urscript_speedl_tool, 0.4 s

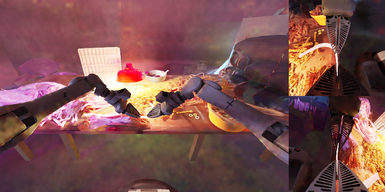R 32 475 570, -65 72 23, -2 -32 95, 3. L -36 478 573, 69 72 10, -5 19 -98, 3. Base. Camera 625, 0 50 86, 100 0 0

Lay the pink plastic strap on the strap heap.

speedl(in_tool([0.000, 0.010, -0.075, -0.02, 0.00, 0.00]), a=5) # right
rq_move(189) # right
speedl(in_tool([-0.008, 0.008, 0.011, -0.01, 0.00, -0.02]), a=5) # left
rq_move(255) # left
set_base([0.000, 0.000, 0.000])
